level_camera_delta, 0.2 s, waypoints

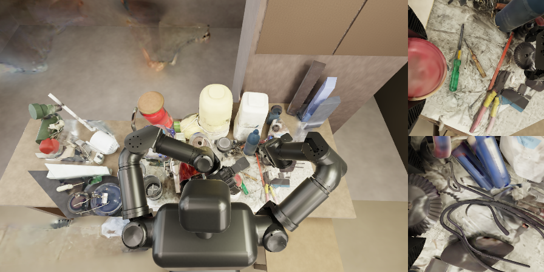R 371 1185 509, 23 97 12, 48 0 -88, 81. L 144 1062 338, 37 91 20, 48 -1 -88, 77. Camera 1229, 0 87 49, 100 0 0

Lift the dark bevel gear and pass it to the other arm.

R500500500500500500487 L507520483499498504482
